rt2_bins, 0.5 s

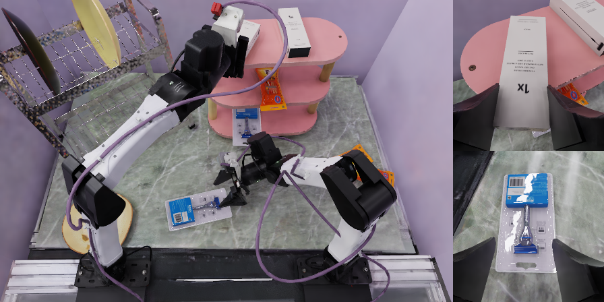R 213 13 81, -24 90 -36, 97 24 -5, 70. L 447 -20 406, 91 -39 -16, -39 -92 -2, 55. Camera -176 11 958, 52 -2 -85, -2 -100 1

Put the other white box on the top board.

0 128 129 128 130 123 130 50 147 122 121 128 128 127 211
